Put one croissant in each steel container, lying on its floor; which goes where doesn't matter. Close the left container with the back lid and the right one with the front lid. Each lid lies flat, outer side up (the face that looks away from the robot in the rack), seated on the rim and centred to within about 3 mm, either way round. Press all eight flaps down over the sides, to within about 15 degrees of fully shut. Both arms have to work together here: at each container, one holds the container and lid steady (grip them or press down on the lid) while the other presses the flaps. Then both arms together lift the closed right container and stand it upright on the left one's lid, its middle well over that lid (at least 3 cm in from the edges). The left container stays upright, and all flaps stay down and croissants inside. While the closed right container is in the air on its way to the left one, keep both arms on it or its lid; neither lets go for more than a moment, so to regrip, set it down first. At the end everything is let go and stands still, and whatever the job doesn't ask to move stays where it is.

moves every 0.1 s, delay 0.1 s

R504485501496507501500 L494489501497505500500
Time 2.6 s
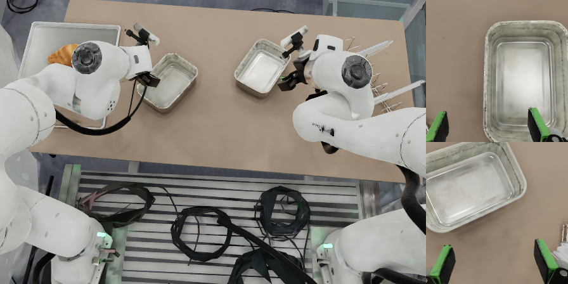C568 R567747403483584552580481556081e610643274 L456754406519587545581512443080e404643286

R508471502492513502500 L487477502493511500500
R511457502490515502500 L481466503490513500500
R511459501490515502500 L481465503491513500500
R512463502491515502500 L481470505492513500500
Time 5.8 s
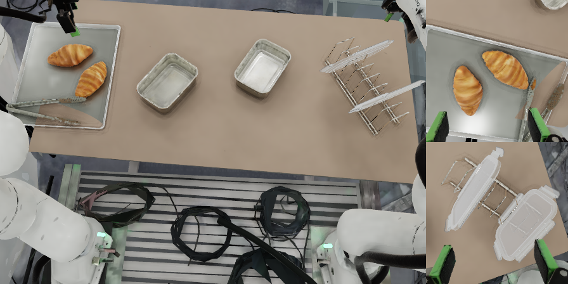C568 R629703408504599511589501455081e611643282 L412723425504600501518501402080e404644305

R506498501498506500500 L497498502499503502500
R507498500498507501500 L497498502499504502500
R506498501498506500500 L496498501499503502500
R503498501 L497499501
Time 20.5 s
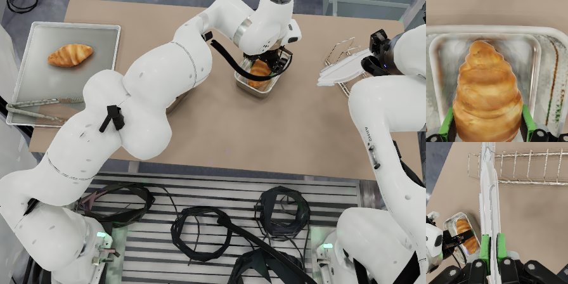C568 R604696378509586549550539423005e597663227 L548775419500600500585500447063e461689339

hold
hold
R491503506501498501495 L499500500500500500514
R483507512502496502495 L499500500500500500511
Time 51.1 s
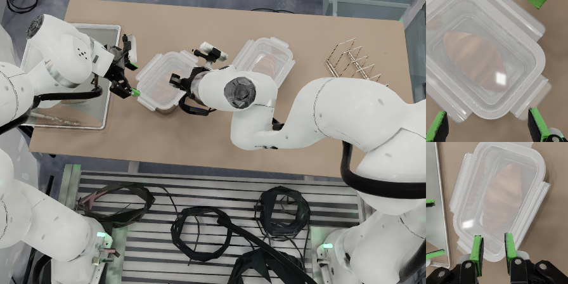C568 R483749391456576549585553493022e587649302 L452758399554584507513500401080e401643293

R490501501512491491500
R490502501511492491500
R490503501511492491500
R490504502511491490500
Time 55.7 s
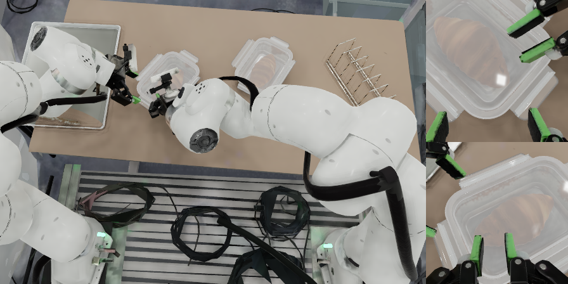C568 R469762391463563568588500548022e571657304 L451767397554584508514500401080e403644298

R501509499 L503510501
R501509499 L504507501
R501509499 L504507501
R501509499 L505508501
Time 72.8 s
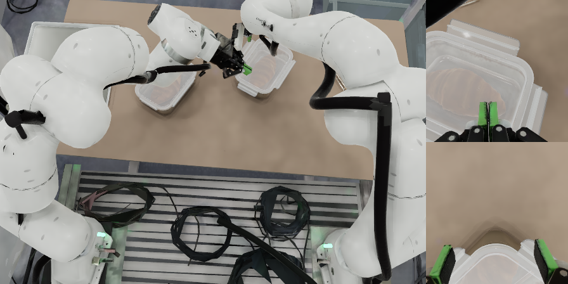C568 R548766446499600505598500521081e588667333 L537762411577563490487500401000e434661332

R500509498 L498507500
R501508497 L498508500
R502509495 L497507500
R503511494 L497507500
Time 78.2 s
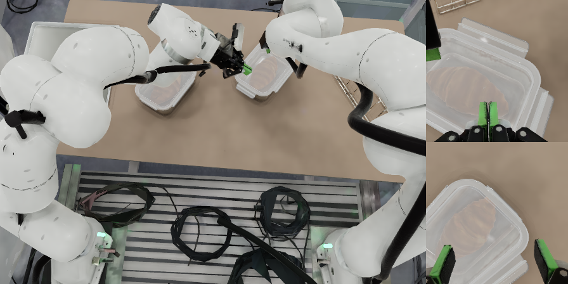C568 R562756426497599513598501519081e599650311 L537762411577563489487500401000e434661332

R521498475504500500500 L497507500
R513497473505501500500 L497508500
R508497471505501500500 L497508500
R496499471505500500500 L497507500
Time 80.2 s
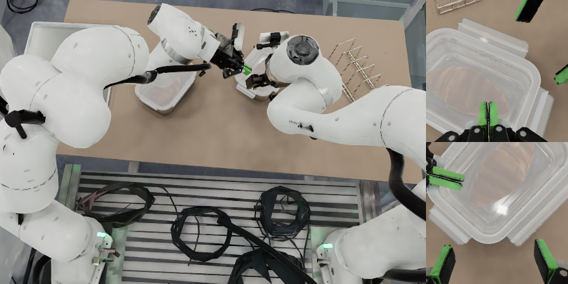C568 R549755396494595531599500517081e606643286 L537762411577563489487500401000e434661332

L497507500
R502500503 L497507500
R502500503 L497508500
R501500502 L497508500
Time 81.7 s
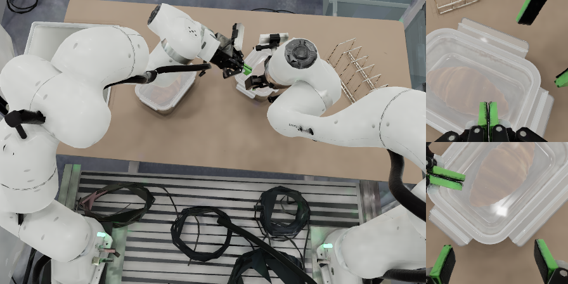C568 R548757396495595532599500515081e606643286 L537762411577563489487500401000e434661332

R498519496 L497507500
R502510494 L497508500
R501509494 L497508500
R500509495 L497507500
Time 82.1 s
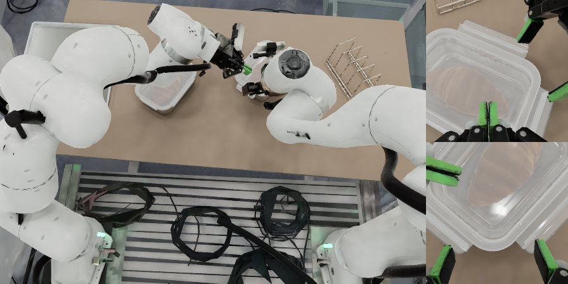C568 R548764395496595532599500514081e604643290 L537762411577563489487500401000e434661332

R500509496 L497507500
R500509498 L497508500
R500509499 L497508500
R500508502 L497508500
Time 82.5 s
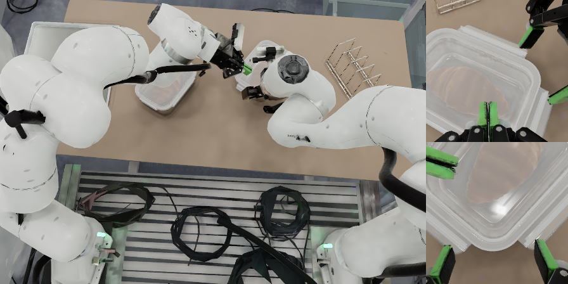C568 R548767393496595532599500514081e603644291 L537762411577563489487500401000e434661332

R500508503 L497508500
R500506502 L497507500
R500507502 L498508499
R500508503 L498508498
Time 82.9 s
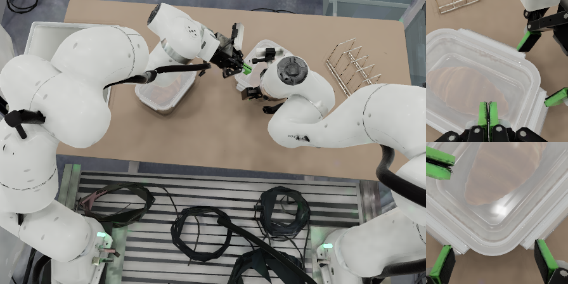C568 R547769394496594532599500514081e602644294 L536762412577563490487500401000e434661332

R500508503 L498508498
R499505503 L498508498
L498508498
L498508498
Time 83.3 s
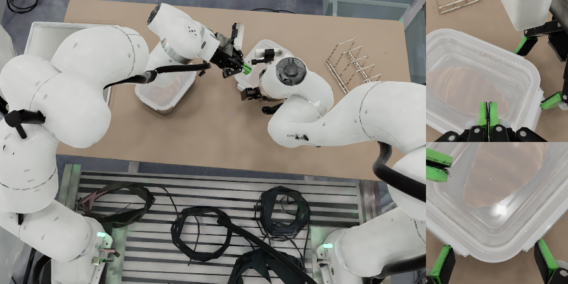C568 R547771395496595532599500514081e601645296 L536762412577563490487500401000e434661332

L498508498
L498507498
L498507498
L498508498
L498508498
L498508498
L498508498
L498508498
L498508498
L498508498
R501500500500500500478 L498508497
R501500500500500500478 L498508497
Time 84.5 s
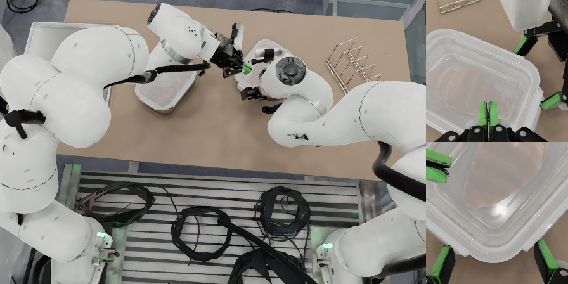C568 R547771395496595532599500514080e601645296 L536762412577563490487500401000e434661332

R500500500500500500480 L498508497
R500500499500500500490 L498508497
L498508497
L498508497
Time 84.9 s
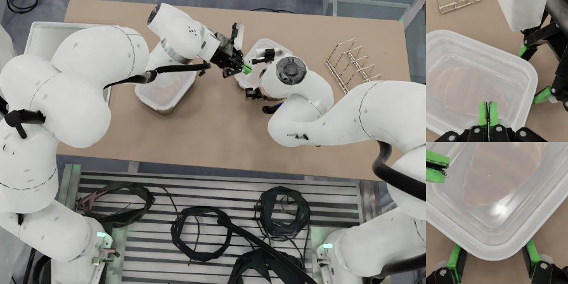C568 R548772395496595532599500513059e601645296 L537762412577563490487500401000e434661332

L498508497
L498508497
L498508497
L498508497
L498508497
L498508497
L498508497
L498508498
L498508497
R500500500500500500522 L495495500500500502540
R500500500500500500522 L492483503500500502540
R506492493500500500519 L490480510500504503540
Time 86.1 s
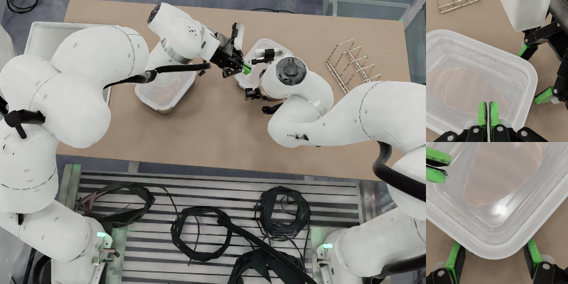C568 R547771395496595532599500514066e602644295 L536761412577564490487500401006e434661332

R513484486500500500511 L492485514501509504540
R516485488502494501500 L494500518501512507540
R514494496503487503500 L497505519501513507540
R512505504504484504500 L498504518501514507540
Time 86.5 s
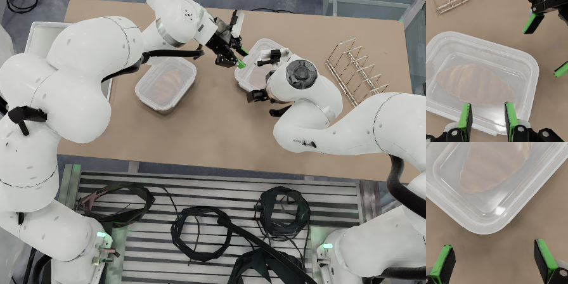C568 R551766391493594534598500520081e606643287 L533756418571568482474501403039e433663335

R512505506505483504500 L496503520502513507538
R510503504505483504500 L496503519502513507529
R511503504504483504500 L497503518502513507521
R512502505504482504500 L498505517501513507513
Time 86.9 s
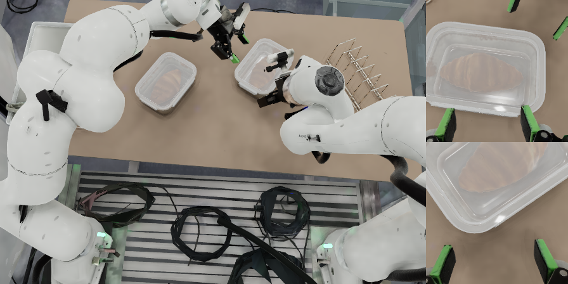C568 R556768393480591537590502543081e609643288 L532758425560575471455502411071e437672344

R511502505505482504500 L498507518502512507505
R512502505506481504500 L499513513501508504500
R513504505506481504500 L500518509501503502500
R513505506505480505500e546510522 L501523502
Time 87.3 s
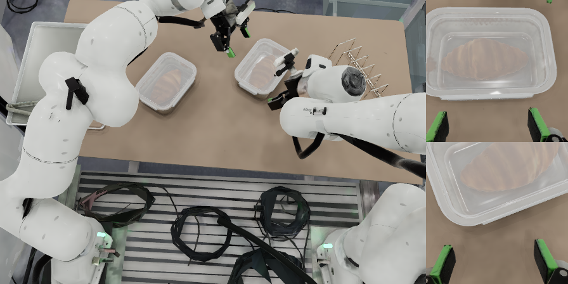C568 R560768395468587537577502563081e617644293 L531762431550579465443500418080e441684351

R512506507505480505500e551514523 L502522500
R511508511504484504500 L503522498
R510509514503489503500 L502522499
R506514521502495500500 L505519496
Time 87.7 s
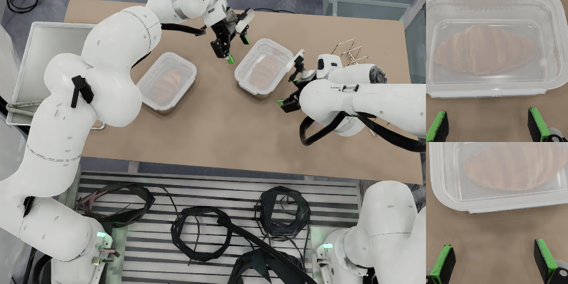C568 R565771398454582533560501580081e634649301 L532771431550579465443500418080e442688353

R502517524 L508515495
R501514518 L507508496
R496507515 L505506498
R494505514 L503504498
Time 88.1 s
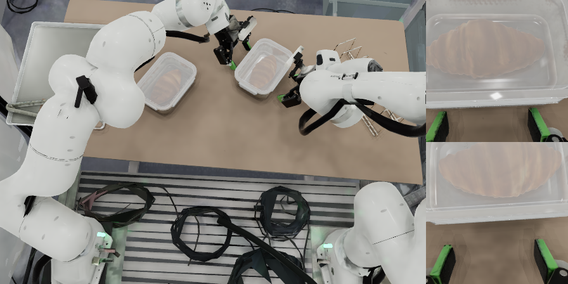C568 R566776405453582533558500582081e635653310 L534777429550580465443500418080e443689353

R491505515 L504504498
R495503510 L503503498
R498501507 L504501498
R496499506 L505500497
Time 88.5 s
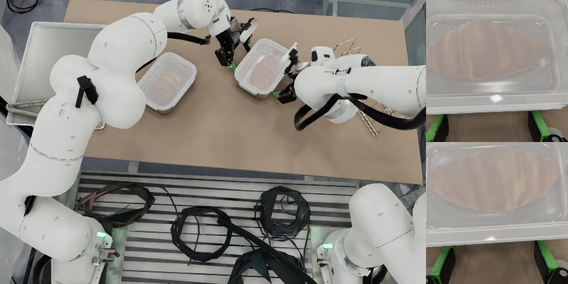C568 R563778409453582533557500582081e634654315 L535778429550579465443500418080e444690353

R495499504 L505500497
R496499505 L504501497
R498500506 L504501497
R497500505 L504500497
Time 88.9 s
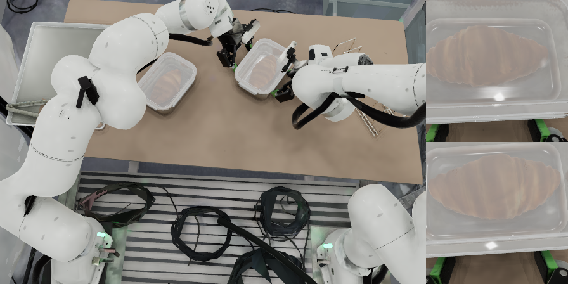C568 R561778410453582533557500582081e633655316 L537778428550579465443500418080e444690353

R496499504 L505499497
R495498506 L506499496
R495498506 L506499495
R495497505 L506499495
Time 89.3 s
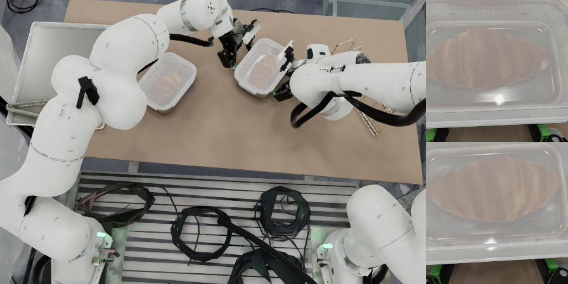C568 R560779411453582533557500582081e631655317 L537778428550580466443501418080e444690353

R496496504 L507500494
R496496504 L507500494
R496496504 L507500494
R496496504 L507500494
R496496504 L507500494
R496496504 L507500494
R496496504 L507500494
R496496504 L507500494
R496496504 L507500494
R496496504 L507500494
R496496504 L507500494
R496496504 L507500494
R496479504 L507483494
R496463504 L507467494
R495448503 L506451493
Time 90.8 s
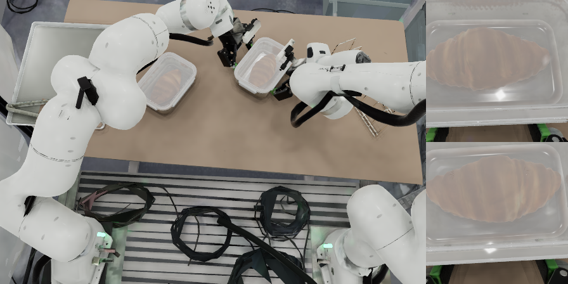C568 R560775411453582533557500582081e630653315 L537775428550580466443501418080e444688352

R494447502 L505449492
R485457500 L497462490
R477466498 L488472489498501500500
R467481495501502501500 L478487486
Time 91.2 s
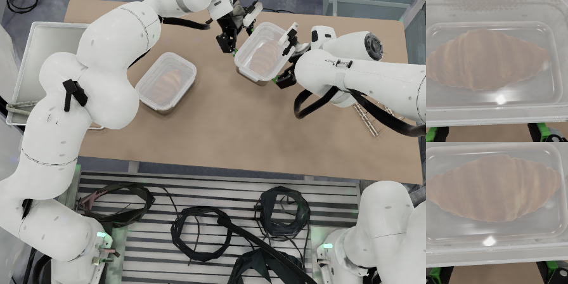C568 R558758411453582532557500582081e624647301 L534757428549580466443501418080e441681349

R464490494 L476495486499502500500
R464497494501502500500 L476500485
R465496495 L476499486500502500500
R464495496501502500500 L476497487
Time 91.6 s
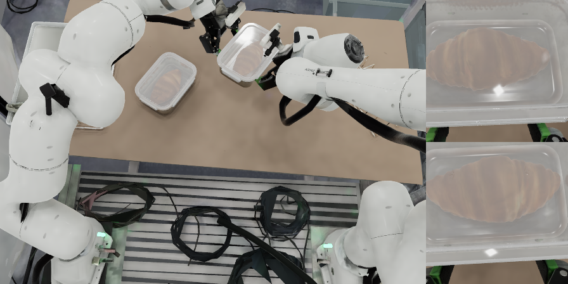C568 R544756408454582533559500581081e617645300 L522756425548580464441500419080e435673346

R464495496 L476498487
R464495495501502500500 L475498486499501499500
R464494495 L476498486499502499500
R464494496501502501500 L476497487
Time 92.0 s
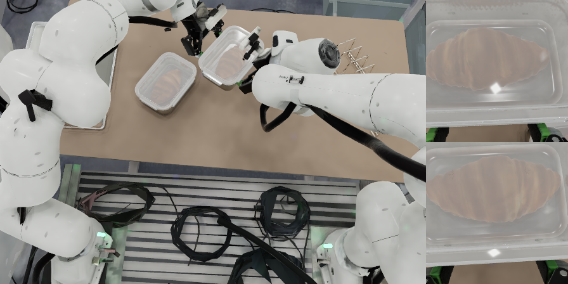C568 R531756405455583534561500580081e605645298 L508755422547580464439500421080e429667342

R464495496 L476498487
R463495496501502501500 L475498486499501500500
R464494495 L475497486499502500500
R465494496 L477497486
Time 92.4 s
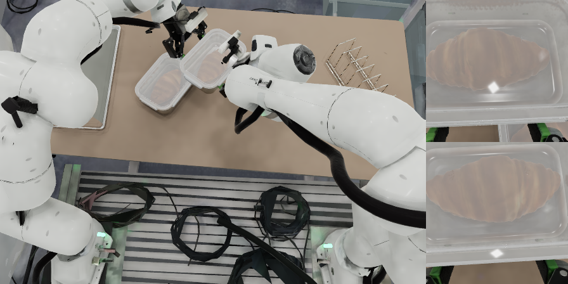C568 R517756402456583535562500578081e589647292 L495755420547580463438500422080e424662339

R465494496500502501500 L476497487499501499500
R463495496 L475498486500502499500
R463495495 L474498486
R464495496501502501500 L475498486499502500500
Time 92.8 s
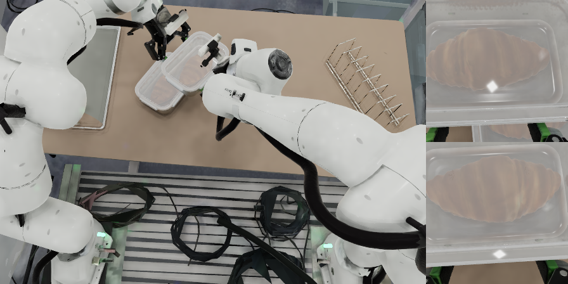C568 R504756399457583536564500577081e578650288 L482755417546580462436501423080e420658335

R464495496 L476498486
R464495496501502501500 L475498486
R466496496 L477498486499501500500
R477495499 L488497489
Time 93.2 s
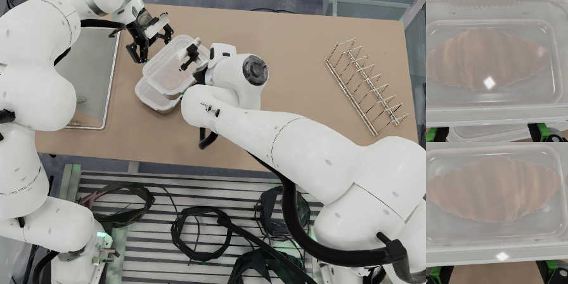C568 R491755395457583537565500576081e570654284 L469755414546580461435500424080e416656332

R485497502501502501500 L496500492499502500500
R486499502 L498502492
R486501502 L497505492
R488503503 L499506492
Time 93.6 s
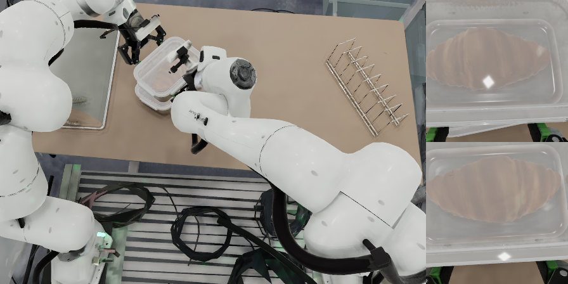C568 R485756394458583537567500575081e565656282 L464756413544581461433500425080e415655331

R493504504 L504506493
R494504505 L505507494
R495504505 L506507494
R495504505 L506507494
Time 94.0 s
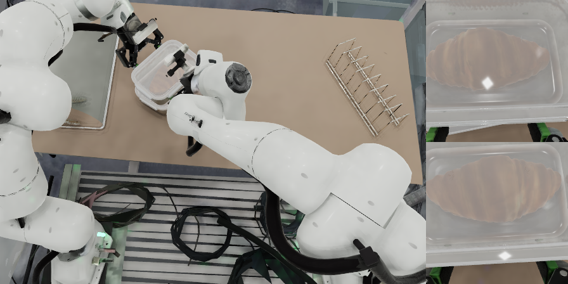C568 R484760393458583537567501575081e563658282 L462759413544581461433500426080e414655332

R496502506 L507505495
R496502506 L507505495
R496502506 L507505495
R496502505 L507505494
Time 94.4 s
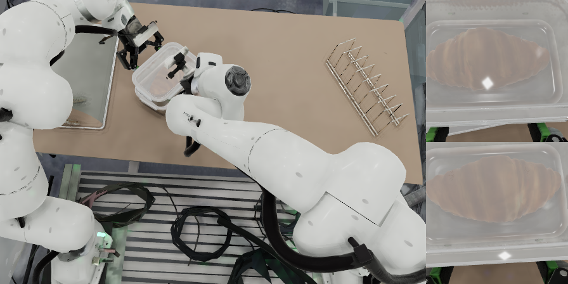C568 R484762394458583537567501575081e562659283 L462762413544581461433500426080e415656333

R496499505 L507502494
R496496505 L507500494
R496496505 L507500494
R496496505 L507500494
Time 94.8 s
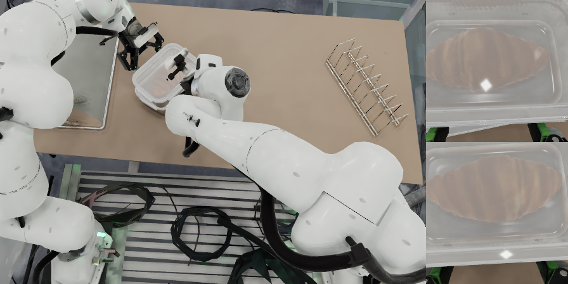C568 R484764394458583537567500575081e562659283 L462763413544580461433500426080e415656333

R496496505 L507500494
R496496505 L507500494
R496496505 L507500494
R496496505 L507500494
R496496505 L507500494
R496496505 L507500494
R496496505 L507500494
R496496505 L507500494
R496496505 L507500494
R505496497 L498500502
R515496489 L488500510
R524494481 L478497517
R527493478 L473493520
R522475482 L480475509
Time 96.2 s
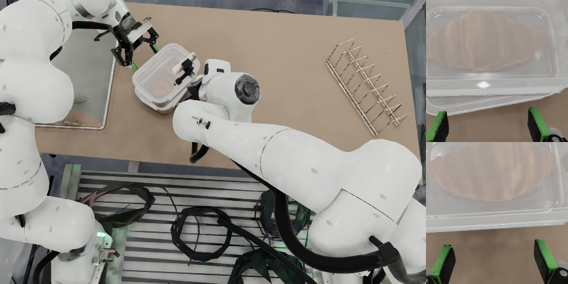C568 R490762388457582538567500574081e569654283 L457762418545580460434500425080e413658336

R516467487 L486460502
R511472489 L492470497
R515469490 L490470496
R516457486 L490467497
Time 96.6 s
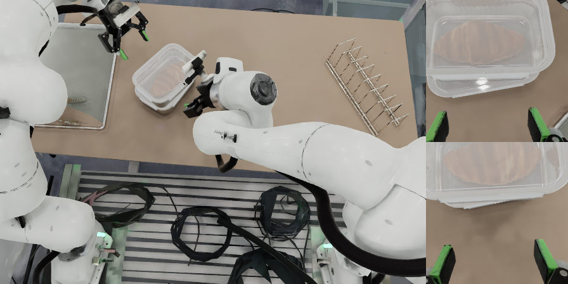C568 R496751383457582538567501575081e583648278 L452749419545580460433501426080e411656333

R516451485e502509428 L488457497
R516451485e496516425 L488461496
R508473490 L495487498
R504500499
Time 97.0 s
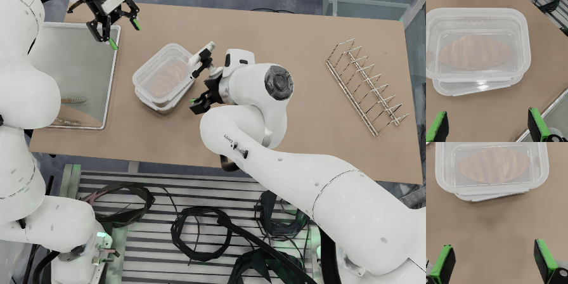C568 R500734378457582539567500574081e583650258 L448735418545580460433501426080e410654330

R501504505 L500502500
R499498503
R498498500
hold
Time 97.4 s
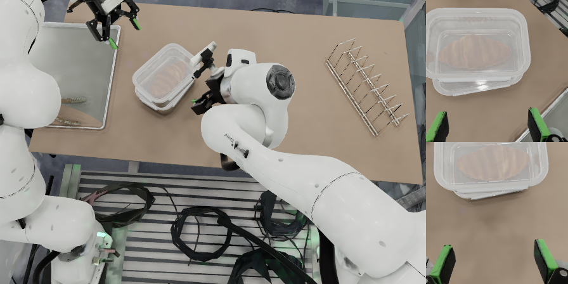C568 R501735378457582538567500574081e583651257 L448735419545580460433500426080e410654330

hold
hold
hold
hold
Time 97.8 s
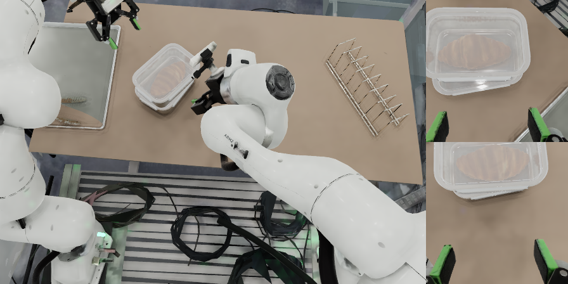C568 R501735378457582538567500574081e583651256 L448735419545580460433500426080e410654330

hold
hold
hold
hold
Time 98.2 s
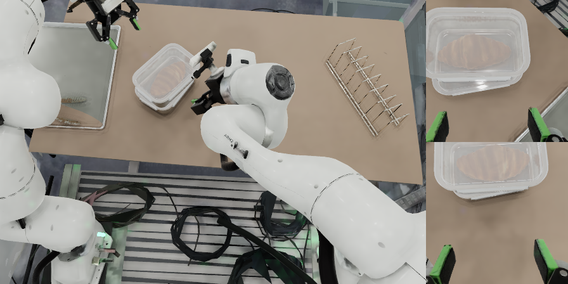C568 R501735378457582538567500574081e583651256 L448735418545580460433500426080e410654330

hold
hold
hold
hold
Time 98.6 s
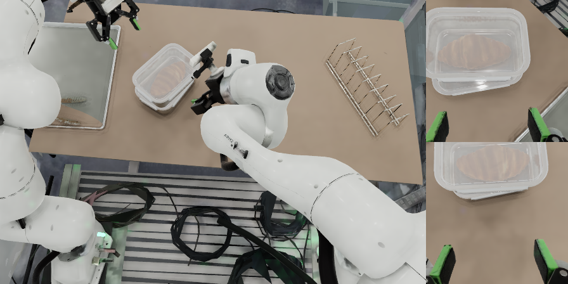C568 R501735378457582538567500574081e583651256 L448735418545580460433500426080e410654330

hold
hold
hold
hold
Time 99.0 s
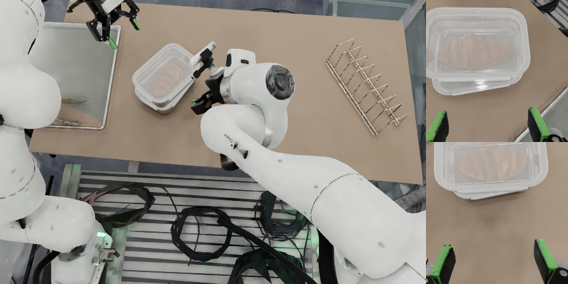C568 R501735378457582538567500574081e583651256 L448735418545580460433500426080e410654330

done
